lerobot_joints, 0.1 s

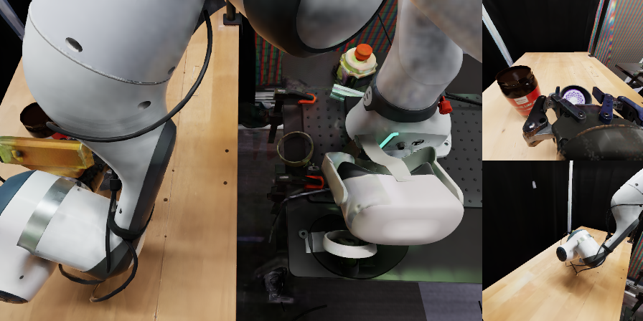R joints 25 53 6 -87 -57 86 -33, 575 80 82, -1 -94 -35, -100 1 0, 81. Camera 274 405 621, 3 -46 -89, -100 -7 0
{"j1.pos": 25.5, "j2.pos": 52.8, "j3.pos": 5.7, "j4.pos": -86.7, "j5.pos": -57.4, "j6.pos": 85.7, "j7.pos": -32.8, "grip.pos": 93}

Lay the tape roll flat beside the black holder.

{"j1.pos": 24.6, "j2.pos": 49.5, "j3.pos": 6.1, "j4.pos": -86.8, "j5.pos": -54.8, "j6.pos": 83.9, "j7.pos": -33.2, "grip.pos": 92}
